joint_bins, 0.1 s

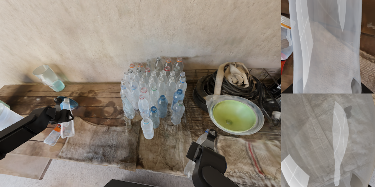R joints -30 60 54 -122 -69 -79 62, 335 -356 130, 26 -13 -96, -44 -90 1, 55. L joints 46 -56 -61 96 74 50 -63, 464 374 129, 29 8 -95, 24 -97 0, 55. Camera 220 -184 704, 61 17 -78, 12 -99 -13

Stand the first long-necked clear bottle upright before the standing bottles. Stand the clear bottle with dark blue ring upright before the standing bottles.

130 127 128 126 132 134 120 121 125 130 127 136 123 132 135 124
